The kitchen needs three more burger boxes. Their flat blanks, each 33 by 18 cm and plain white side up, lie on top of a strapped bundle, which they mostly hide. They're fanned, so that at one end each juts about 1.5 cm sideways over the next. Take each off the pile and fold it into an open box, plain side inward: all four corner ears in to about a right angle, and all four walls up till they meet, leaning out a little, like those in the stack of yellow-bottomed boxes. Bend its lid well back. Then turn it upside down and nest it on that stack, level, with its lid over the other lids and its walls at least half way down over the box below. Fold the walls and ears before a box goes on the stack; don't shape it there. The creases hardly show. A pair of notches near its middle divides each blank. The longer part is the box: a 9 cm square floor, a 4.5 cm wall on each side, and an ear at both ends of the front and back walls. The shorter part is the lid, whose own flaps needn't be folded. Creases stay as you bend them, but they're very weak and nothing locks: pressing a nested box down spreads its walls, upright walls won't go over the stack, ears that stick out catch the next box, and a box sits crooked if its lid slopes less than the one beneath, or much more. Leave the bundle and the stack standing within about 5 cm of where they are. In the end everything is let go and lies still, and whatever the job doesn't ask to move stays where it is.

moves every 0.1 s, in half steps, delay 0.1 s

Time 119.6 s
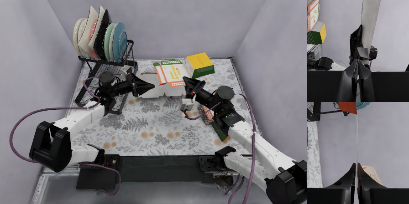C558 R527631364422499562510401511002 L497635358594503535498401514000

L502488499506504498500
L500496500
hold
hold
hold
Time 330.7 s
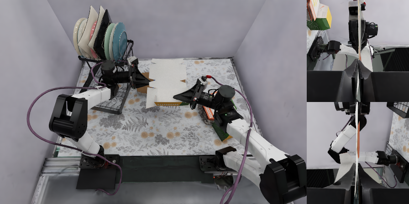C558 R517638344408501540501600498002 L494638365600498502498400502000

L514476486491500502500
L516478485491500502500
L513482487493498503500
L508486491494498502500
L503492495494496502500
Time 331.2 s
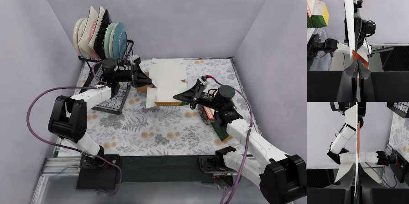C558 R517638344408501540501600498002 L497635363600498500498400504000

L502496496496496501500
L502496496496496501500
L502496496496496501500
L501496494
L501500494
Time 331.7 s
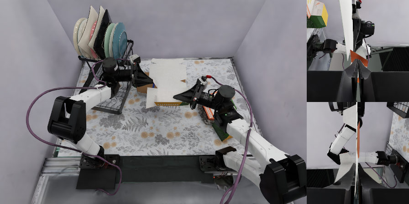C558 R517638344408501540501600498002 L497634363600498501498400504000

L500504497
L502510499
L500512500
L500510500
L500510500
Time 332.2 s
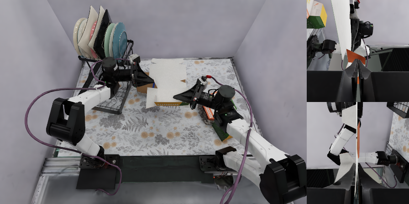C558 R517638344408501540501600498002 L497633362600498502498400504000

L500510500
L500508500
L500506500
hold
hold
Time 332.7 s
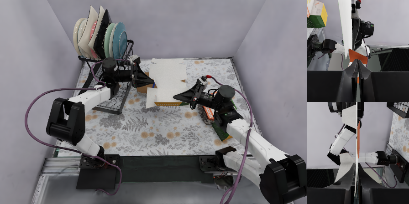C558 R517638344408501540501600498002 L497634362600499502499400505000

hold
L502496499501500502500
L505492496504498502500
L507490497
L510486497507498502500
L507482499508498501500
L504478499508498501500
L502474499509498498500
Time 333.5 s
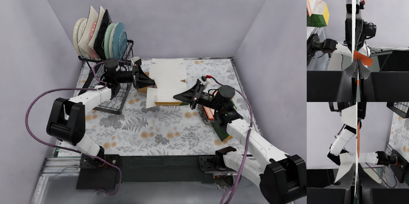C558 R517638344408501540501600498002 L498636362600501502501400508000

L500472500510498497500
L500470500513500497500
L500470497513500497500
L490470498513500497500
L482474497510500497500
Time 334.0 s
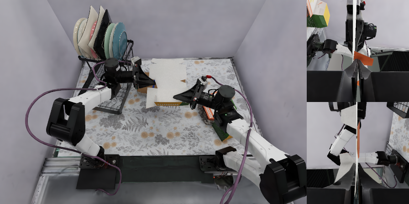C558 R517638344408501540501600498002 L499635362600501503501400508000

L467484491506494498500
L459494487503492500500
L454504488500488500500
L459516484496490501516
L467528488493492501516
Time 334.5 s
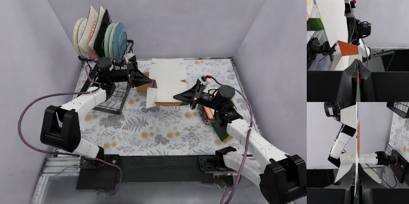C558 R517638344408501540501600498002 L494629360600499507499400500001

L472532491491494502514
L477530493491494502500
L477524493494496502500
L477522490496496501500
L477524493496496501500
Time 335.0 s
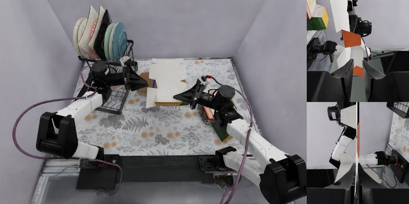C558 R517638344408501540501600498002 L490631357599499511499400501016

L481528495493496501500
L487524497494498502500
L492522499
L492520499
L492520499
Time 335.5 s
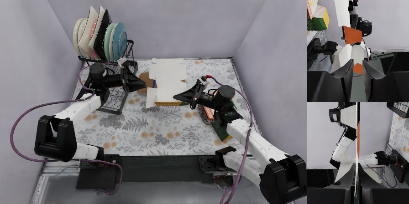C558 R517638344408501540501600498002 L488631357599499513499400501016

L493520501493500501500
L493520501493500501500
L496514501
L497508500
hold
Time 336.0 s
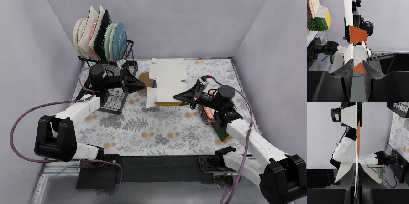C558 R517638344408501540501600498002 L487633357599500514500400503016

hold
hold
hold
hold
hold
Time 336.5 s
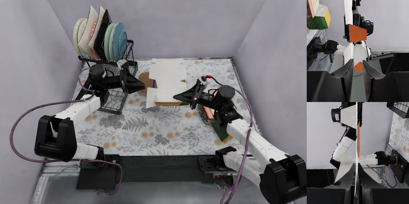C558 R517638344408501540501600498002 L487633356599500513499400503016

hold
hold
hold
hold
hold
L495508484501490502513
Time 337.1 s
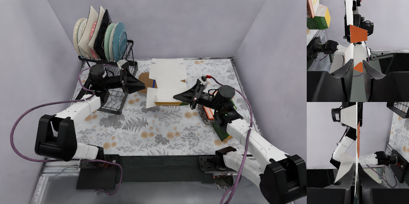C558 R517638344408501540501600498002 L487634357599500513499400504016

L489516468501480502513
L486522447503470500529
L487514439506460501520
L510504456507462499512
L534502475503468500500
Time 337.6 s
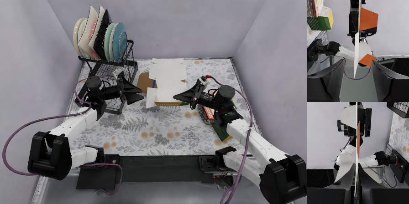C558 R517638344408501540501600498002 L484638347597500525499400504048

L560502498498476501494
L563508514495478504495
L544508519495480504500
L536504522498482504491
L533496522500484503494
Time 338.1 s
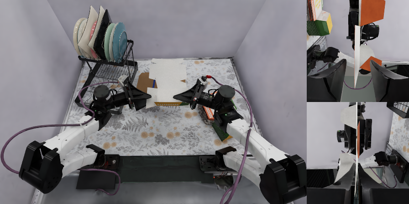C558 R517638344408501540501600498002 L494639343595500532499400504041

L537492517503488503494
L533486512506492501500
L527476514507492499494
L523470515509494498494
L524468511510496497495
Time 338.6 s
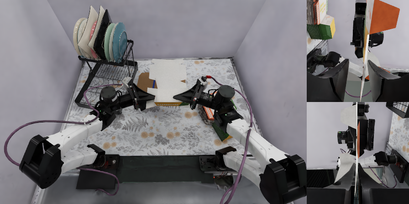C558 R517638344409502540501600497002 L499642345593504536501400508031

R500496500 L525470508510496497500
R500496500 L522468508510496497500
R500494500 L521468506510498497494
R499494498 L518468506510498497494
R499494498 L515468503510498497489
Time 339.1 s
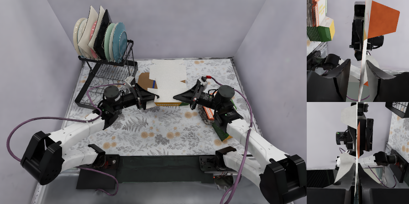C558 R517639344409502541501600497002 L502641345593503537501400508025

R499494498 L513472503509498498490
R500494500 L511474501509498498489
R500494500 L511478501507500499491
R500494500 L510480500506500501493
R500494500 L508484501504500502495
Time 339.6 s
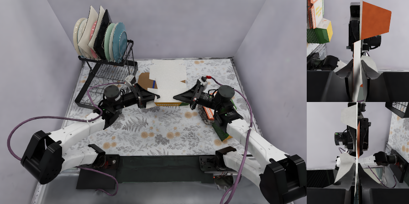C558 R517639344409502541501600497002 L503639346593501538499400505008

R500494500 L507490499503500503495
L504496502
hold
hold
hold
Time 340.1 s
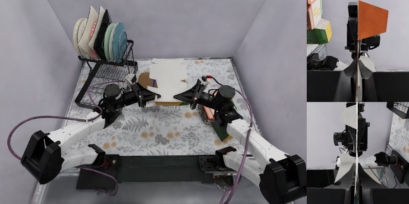C558 R518638344409501541500600498002 L504637346593501538500400504002

L502502499500500500504
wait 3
R499500498502500499540
R499500498502500499540
R499500498502500499534
R499500498500500500505 L494494505
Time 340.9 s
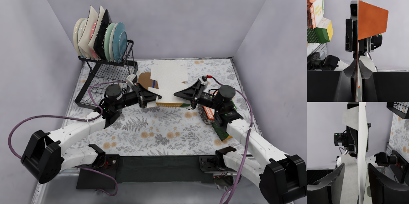C558 R518638344409501541500600498040 L505639345593503537501400505002

L494492505
L494492502
L496492501
L496492501
R513510494500498500500 L496492501
R525520490 L497492500
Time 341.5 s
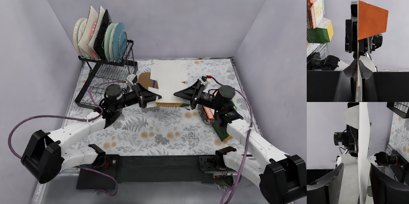C558 R517638344409501540500600498043 L504639346593503537501400504002

R546524486 L493494503
R560532482497502500500 L486496509
R572530481496508501500 L477498516
R575528475496512501500 L472500520
R566526477493516501500 L473500517
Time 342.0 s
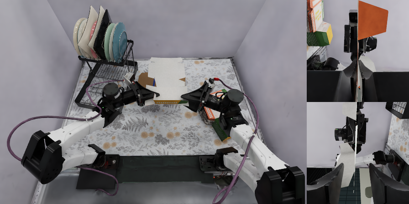C558 R526639341410499543500600502043 L501638348592501540500400503002

R556528480488518502500 L474502516
R534534475483522501500 L487502513500514500500
R520542471480526504500 L496502511500522500500
R508544462478536505500 L506500513500532500500
R505546465478548505500 L507494515504538499500
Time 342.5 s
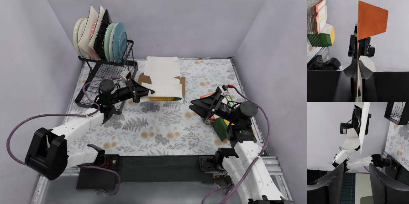C558 R534637334416495553500600509043 L497640354593503537501400505002

R493550472473554504496 L506488511506540498500
R490558490467560504500 L504488505506538498500
R489564519462568500494 L503488495506530498500
R495556538467578494491 L504486489506520498500
R501528548478576492489 L503488487504514499500
